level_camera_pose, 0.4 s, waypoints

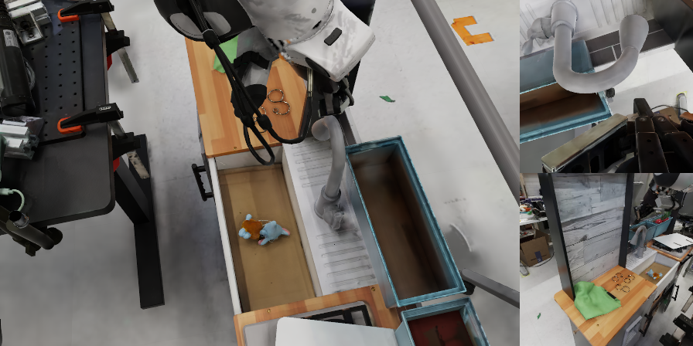R 123 536 397, 42 90 8, 6 -11 99, 0. Camera 941, -1 89 45, 100 1 0
R531634349542590508506489599000

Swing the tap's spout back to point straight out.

R537641349543590508507488599000
